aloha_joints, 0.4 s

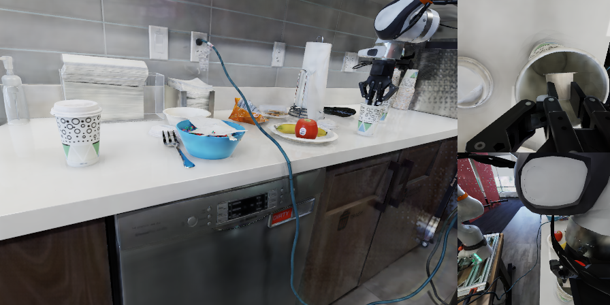R joints -50 10 11 -118 -1 128 -115, 441 -363 105, 0 3 -100, -97 26 1, 20. Camera 254 735 247, 56 -75 -35, -78 -62 9
[-0.879, 0.175, 0.191, -2.068, -0.014, 2.231, -2.000, 0.23]

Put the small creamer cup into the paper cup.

[-0.875, 0.204, 0.185, -2.078, -0.044, 2.290, -1.982, 0.09]
